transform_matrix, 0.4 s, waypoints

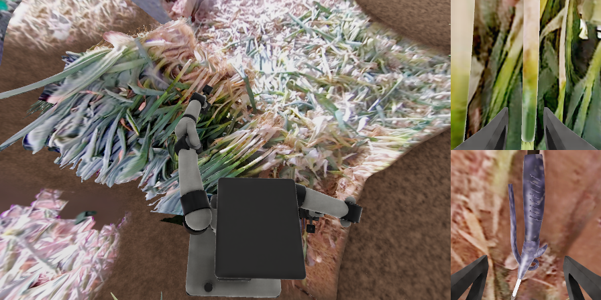R 133 -420 108, -1 0 -100, 7 100 -1, 67. L 623 189 479, 46 -9 -88, -44 -89 -14, 31. Camera -199 39 1558, 46 1 -89, 3 -100 0
right matrix: -0.998 0.068 -0.013 0.133 0.068 0.998 -0.005 -0.420 0.013 -0.006 -1.000 0.108; gripper: 0.067
left matrix: 0.775 -0.436 0.458 0.623 -0.449 -0.889 -0.087 0.189 0.445 -0.138 -0.885 0.479; gripper: 0.031

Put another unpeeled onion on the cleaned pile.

right matrix: -0.998 0.069 -0.014 0.133 0.069 0.998 -0.005 -0.421 0.014 -0.006 -1.000 0.108; gripper: 0.068
left matrix: 0.772 -0.448 0.450 0.640 -0.463 -0.883 -0.084 0.183 0.435 -0.143 -0.889 0.439; gripper: 0.033
